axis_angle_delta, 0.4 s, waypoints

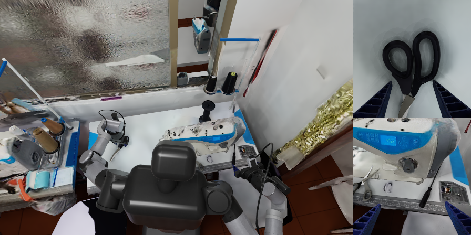R 247 -408 216, 76 32 -57, 39 -92 1, 103. L 383 385 12, 0 0 -100, -15 -99 0, 68. Camera -169 -45 1369, 52 3 -86, 8 -100 1

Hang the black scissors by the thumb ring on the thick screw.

left position: 0.2 0.1 0.1; rotation: 0.20 -0.09 -0.98 0.6; gripper: 0.8
